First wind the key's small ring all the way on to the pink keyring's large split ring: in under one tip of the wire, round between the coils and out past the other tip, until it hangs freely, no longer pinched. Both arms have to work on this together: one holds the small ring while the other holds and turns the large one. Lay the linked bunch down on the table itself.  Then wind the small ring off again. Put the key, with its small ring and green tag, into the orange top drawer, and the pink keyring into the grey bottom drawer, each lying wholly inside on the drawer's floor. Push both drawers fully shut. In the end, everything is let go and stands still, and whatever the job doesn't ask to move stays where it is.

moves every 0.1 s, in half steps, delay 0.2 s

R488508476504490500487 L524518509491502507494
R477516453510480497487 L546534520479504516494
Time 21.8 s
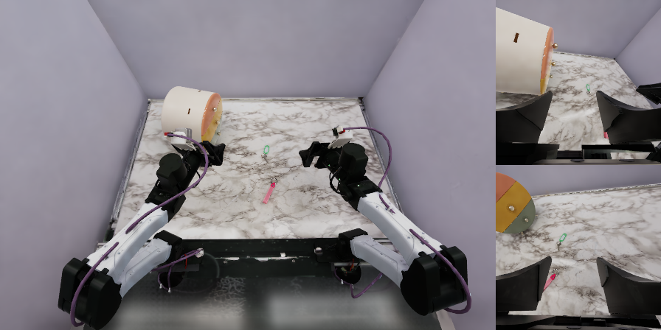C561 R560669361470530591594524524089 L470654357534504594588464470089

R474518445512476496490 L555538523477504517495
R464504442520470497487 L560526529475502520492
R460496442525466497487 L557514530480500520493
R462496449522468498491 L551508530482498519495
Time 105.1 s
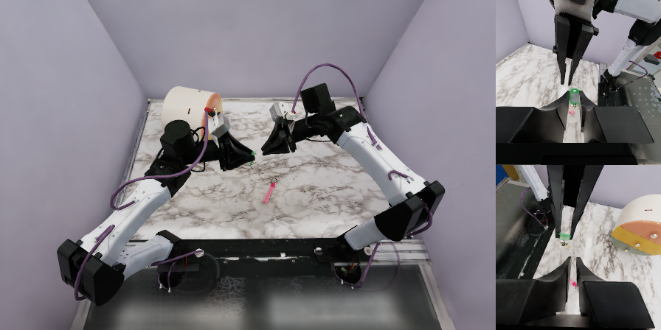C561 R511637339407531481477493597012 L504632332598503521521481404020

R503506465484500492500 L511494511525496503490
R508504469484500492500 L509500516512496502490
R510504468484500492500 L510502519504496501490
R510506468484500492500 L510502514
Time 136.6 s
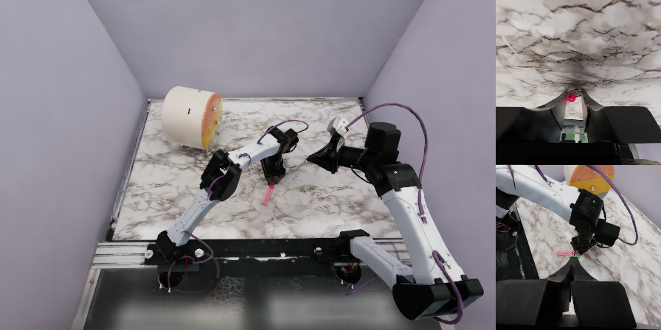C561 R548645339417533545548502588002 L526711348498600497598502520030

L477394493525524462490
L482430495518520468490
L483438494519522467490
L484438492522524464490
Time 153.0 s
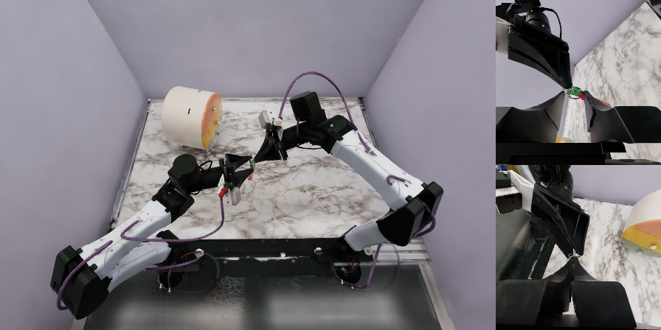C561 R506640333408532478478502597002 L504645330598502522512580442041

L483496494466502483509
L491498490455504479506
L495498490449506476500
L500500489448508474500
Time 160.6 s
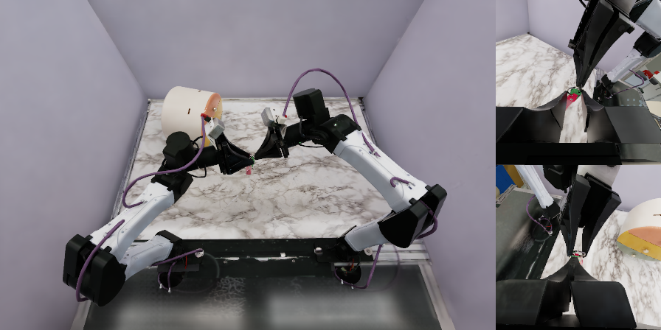C561 R506637334407529479477497597002 L502640335596502528526462412030

R500528500493502491499 L503534486511514545490
R501524503492502493499 L507534488512516543490
R502520505496502494499 L507528488514518542490
R502518505498502495499 L508526486515520540490
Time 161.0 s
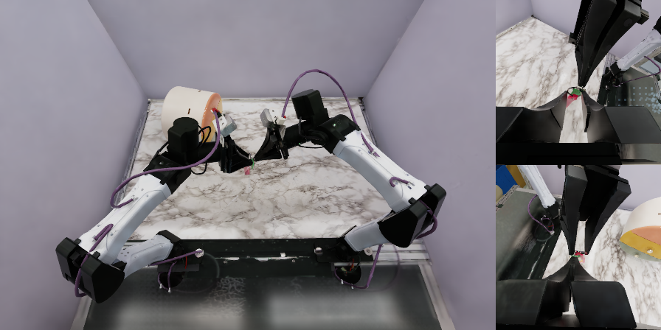C561 R506638333407530477476499597002 L502640334593523527533473410030

R500514504 L508524486508518529490
R500510504 L506520485504516517490
R500508504 L506518485499514508490
R502506505 L508516486496512505490
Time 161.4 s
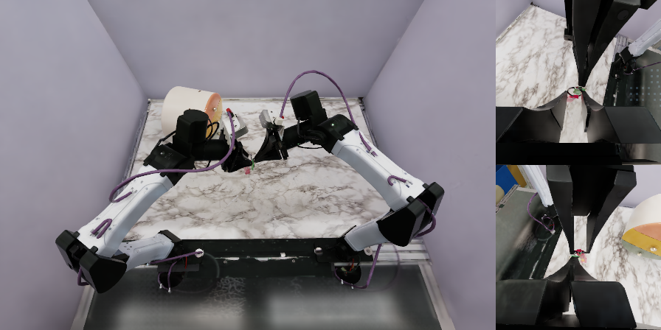C561 R505639333408531477476502597002 L502641334589537526533487406030

R502500505 L510514485493510502490
R502498505 L511510487494510500490
R502498505 L509510486492510499490
R502496505 L509508486494508500490
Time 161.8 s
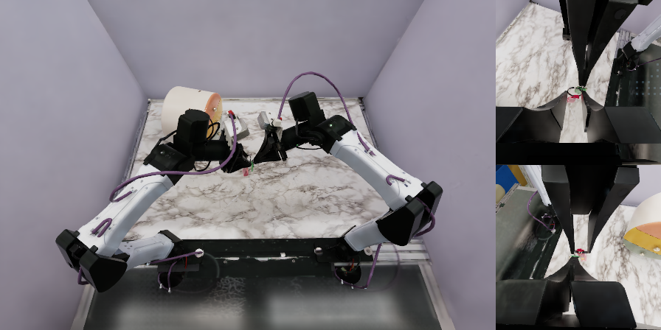C561 R505640332408532476476503597002 L502642334589539525532489406030

R501494503 L508506486494508498490
R499492502 L507504488494508498490
R499490504 L505502487494506498490
R499490504 L505502487494506498490
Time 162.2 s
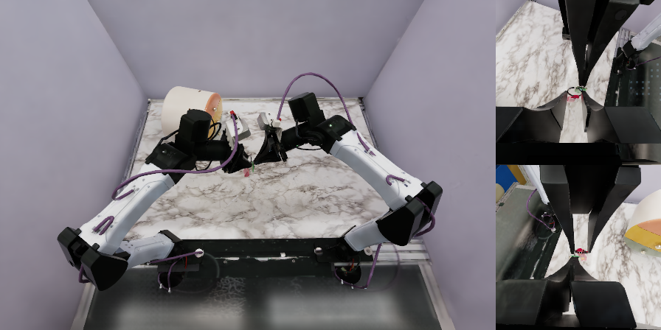C561 R505641332409533477477504597002 L502643334588540524531489406030

R499488504 L504500489496506499490
R498488506504500506499 L504500491496504499490
R498488506505500504499 L504500491
R498490506505500504499 L504500491
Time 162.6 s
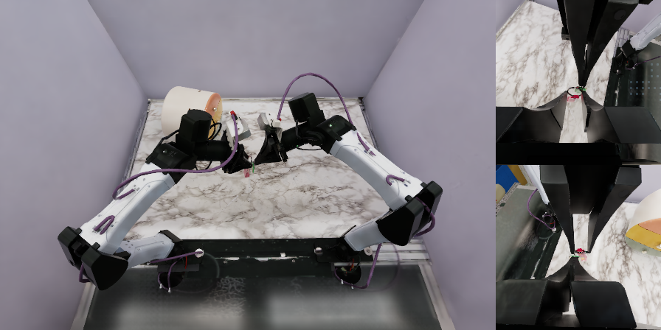C561 R506641332409533476476504597002 L502643334589540523530488405030

R498490506505500504499 L503500493
R497490507505502504499 L502500494
R497492507506502502499 L501500496
R497492507 L501500496
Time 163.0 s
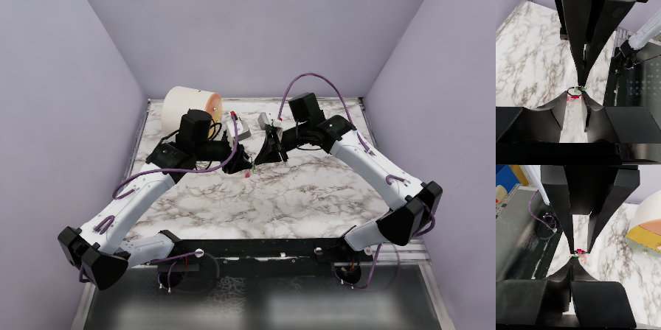C561 R506641332409533476476505597002 L502643333589540522529487405030

R497492507 L501500496
R497492507 L501502496
R498492506
R498492506 L501502496
R498494506
R498494506
R498494506
R498494506 L501502496
R498496506 L501504496
R498496506 L501504496
R498496506 L501504496
R498496506 L501502496
R498496506 L501502496
R498496506 L501502496
R498496506 L500506496504500500490
R498496506 L498508493510496502490
R498496506 L497510492515494501490
R498496506 L495512492520492503490
R497498507 L495516492528494504490
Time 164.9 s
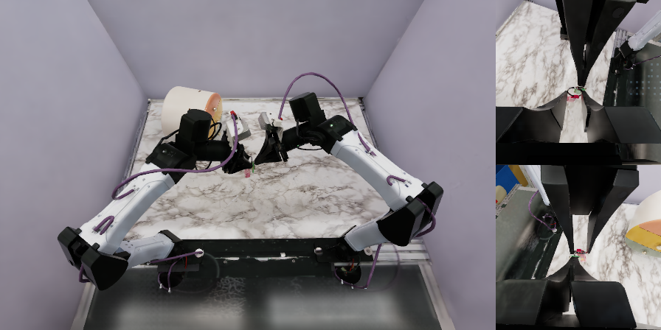C561 R506641332408532476476504597002 L503642333589539523530488405030

R495500507 L493520489538496508490
R495500507 L493520489543504510490
R495502507 L493516495547508511490
R496500494 L488516519551506513490
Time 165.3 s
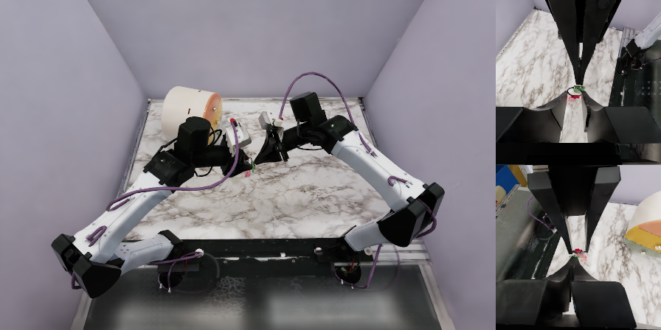C561 R506640332408533478477503597002 L503642330589537528530499405030

R499502497 L488522519548506514490
R499502497 L488522519550508515490
R500502496 L489522517552508515490
R498502495 L489522517540504513490
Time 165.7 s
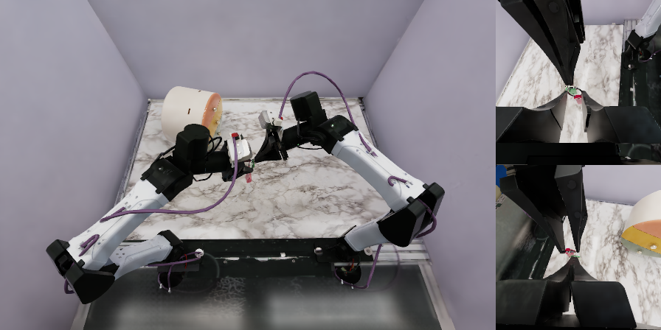C561 R506640333408533479478501598002 L503642329590533527522518404030

R498502495 L488522519528498511490
R500502496 L488522519518494509490
R500502496 L488522519514492508490
R500502496 L488522519512492507490
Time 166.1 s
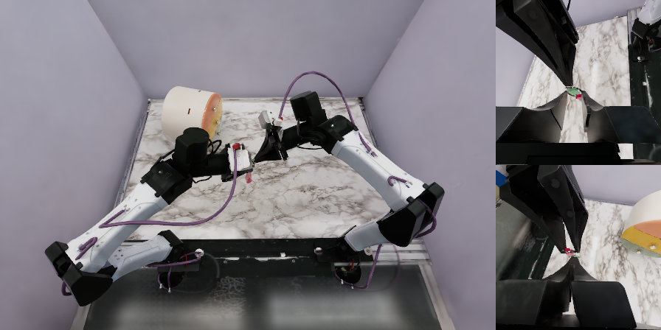C561 R506640333408533479478501598002 L503642329591532526516532407030

R500500496 L489522517511492506490
R500500494 L489520517509492505490
R500496494 L492514516504492506490
R503492493 L492512514502492505490
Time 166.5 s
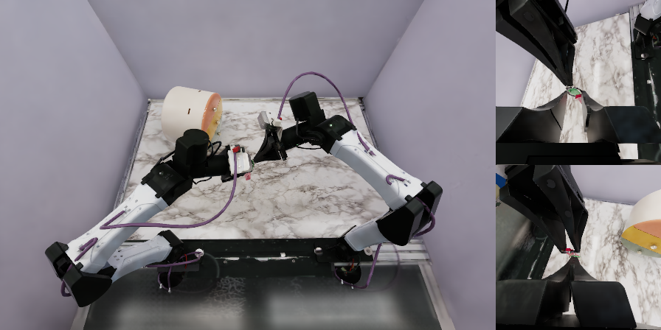C561 R505641334408533478478501597002 L503643329591531527515536408030

R503492493 L492510514500492504490
R503492493 L491510512499492504490
R502494490 L491510512499492504490
R502494490 L492510510497494503490
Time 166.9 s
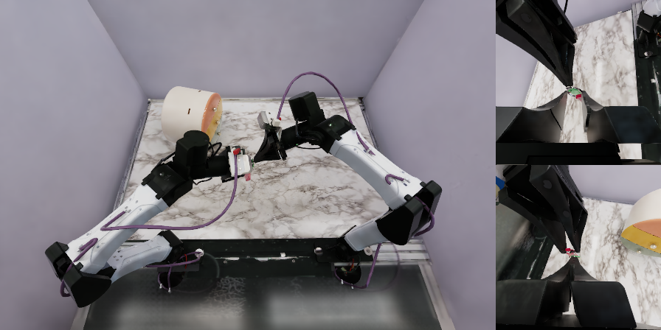C561 R505641334408533479478501598002 L503643329591531528515538409030

R502494490 L492510510497494503490
R502494490 L493510508497494503490
R502494490 L493510508497494503490
R502494490 L495508507
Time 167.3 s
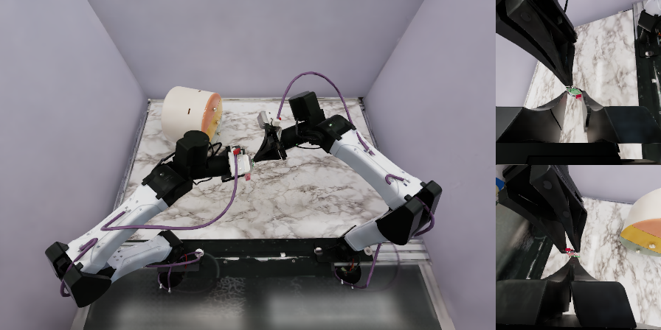C561 R505641334408534479478501598002 L503643330590531529516539409030

R504494491 L496506505
R503496493 L499504502
R503496493
R502496490
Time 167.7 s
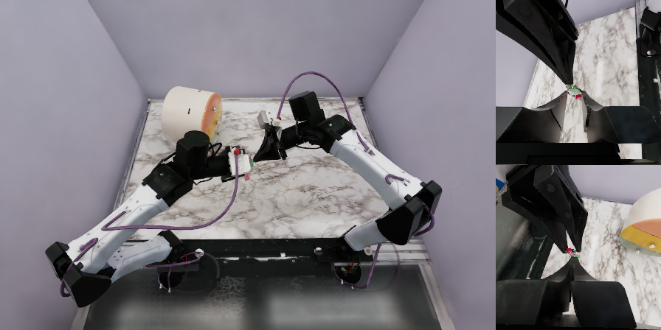C561 R505641334408534479478501598002 L502644330590532530517539409030

R501496492
R503496493
R502496494
R501498496
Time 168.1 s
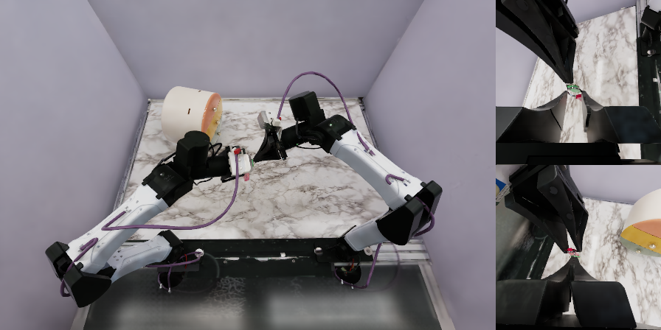C561 R505641334408533479478501598002 L502645330589533530517538409030

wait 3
L500496500516506504490
L500494500527512508490
L500494500540518513490
L497492501547522516490
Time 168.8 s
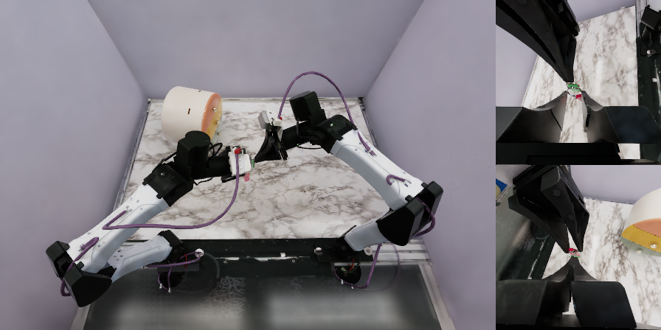C561 R506641334408533479478502598002 L502645330589533530516538409030

L498492499550524515490
L500492496552526515490
L500494494548524508490
R499504504 L502496490545522500490
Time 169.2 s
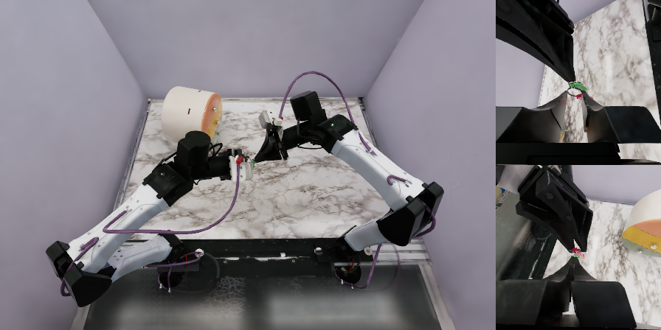C561 R506640333408533478478502597002 L502645332589534530507555417030

R499504504 L502498488542520490490
R499504504 L504496489541518488490
R499502504 L506498489533514474490
R499502504 L505496491529510462490
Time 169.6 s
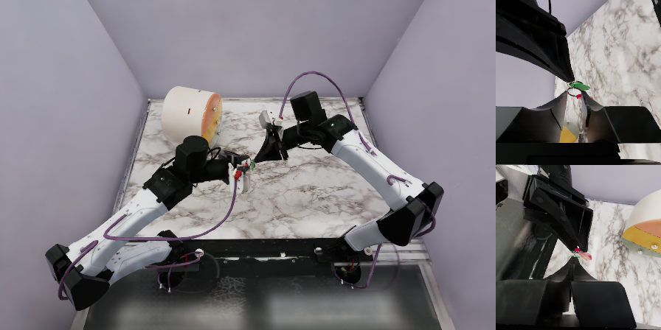C561 R506640333408533478477502597002 L502645332591529529500570428030

R499502504 L507496492525508452490
R499502504 L509496493518506447490
R499502504 L507494492510506461490
L505492491505506476490
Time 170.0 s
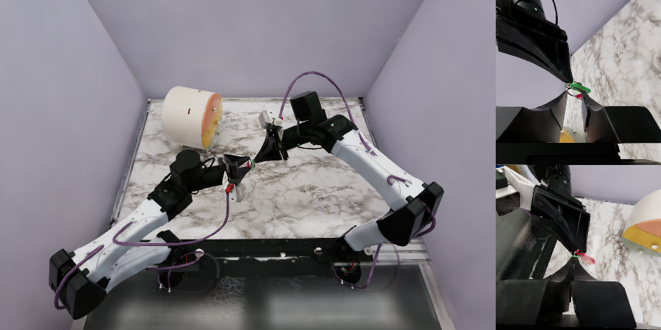C561 R506640333408533478478502597002 L502646332595509530511579440030

L504492491501506487490
L504492491501506492490
L504494491502506494490
L504494491502506494490
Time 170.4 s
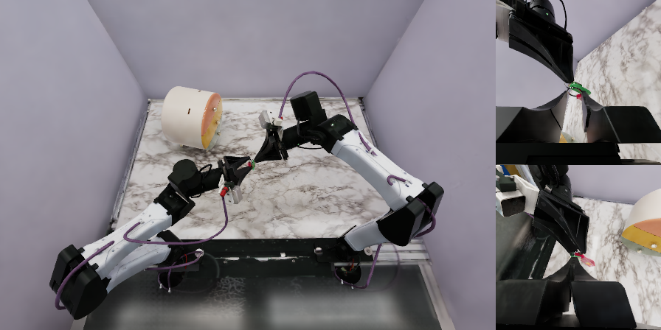C561 R506640333408533479478502598002 L503646332595497530521578441030

L504494491503506497490
L503496493
L501496496
L501496496
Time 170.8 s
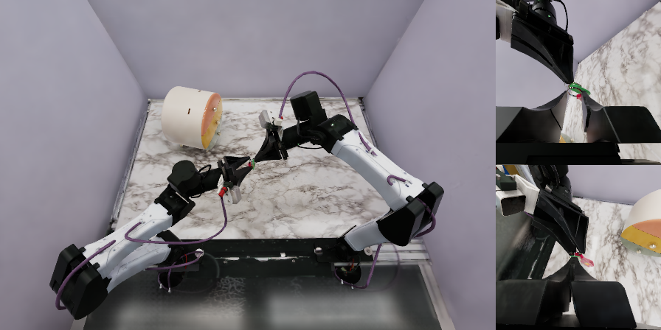C561 R506640334408533479478501598002 L503646332596495529522578441030

hold
hold
L501498498500500500514
hold
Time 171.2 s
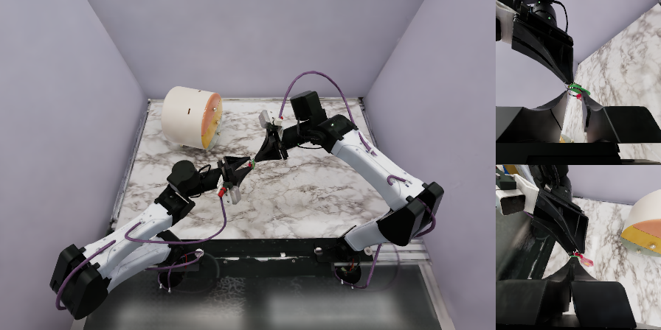C561 R506640334408533479478501598002 L503646331596495528521578441029

hold
L499500504500496500489
L496502505499496502488
L495502507499496502491
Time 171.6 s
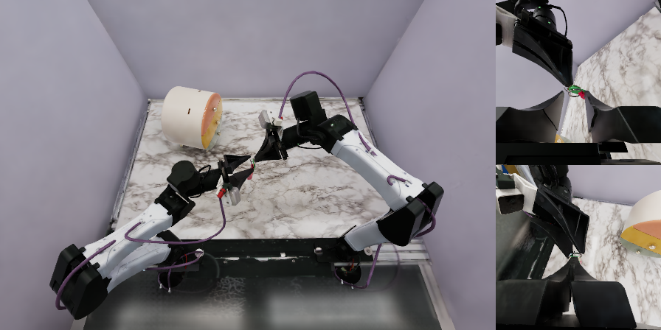C561 R506640334408533479478501597002 L503645330596494526520578441041

L495502507
L496502505
L496502505
L496502505499496502510
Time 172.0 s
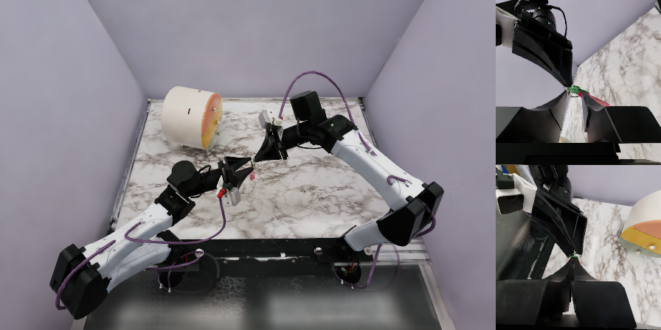C561 R506640334408533479478501597002 L503645330596494526520578441031

L494500504500496500510
L491498501495498496515
L485498499490498492509
L486500497476500489514
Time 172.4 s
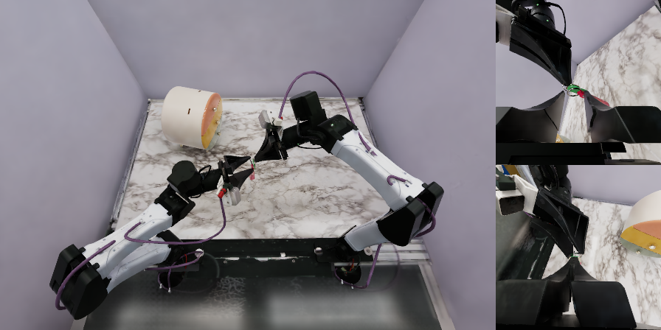C561 R506640334408533479478501597002 L503646330596495527520578441041

L486506497465502485509
L493512497453506482506
L497514497448510480500
L502512494445512477500
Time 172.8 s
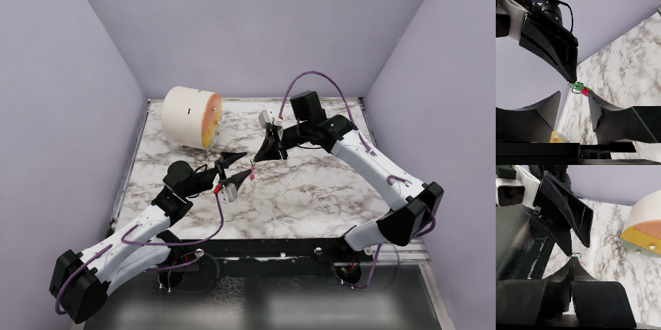C561 R506640334408533479478501597002 L501644331595493530525572436056

L507512494443514476500
L508512495443516476500
L507510494443516476500
L507508494443516476500
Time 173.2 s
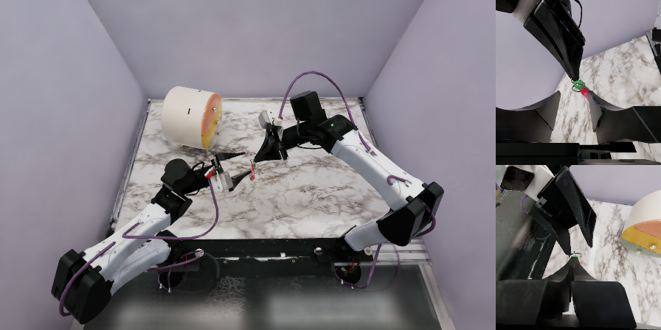C561 R506640333408533479478501597002 L500645332595491530530552420056

L505506491443518476500
L507506492443518476500
L505506493443518476500
L505504493445518477500
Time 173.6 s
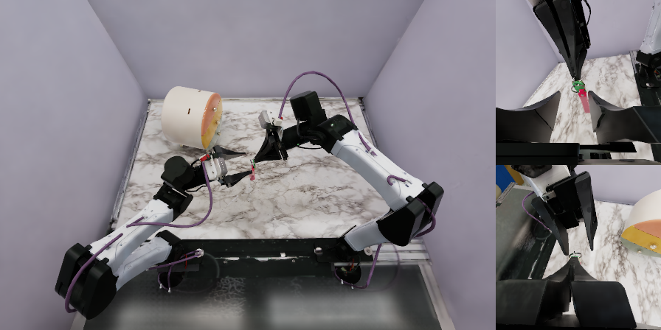C561 R506640333408533479478501597002 L500645332595488529531527409056

L505504493445518475500
L505504493445520477500
L505504491445520477500
L504504491445520477500
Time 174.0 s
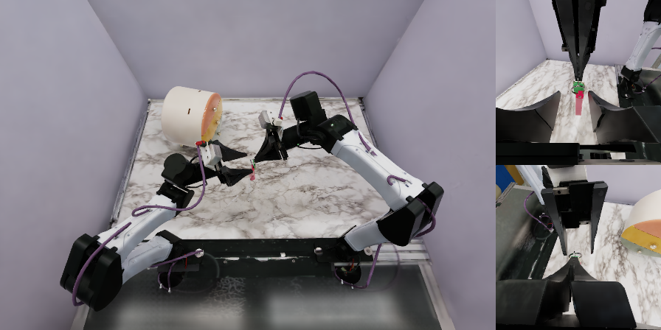C561 R506640333408533479478501597002 L501645333595485527527499404056

L502502490446520478500
L501502492446520478500
L501504492446520479500
L502504490459516484500
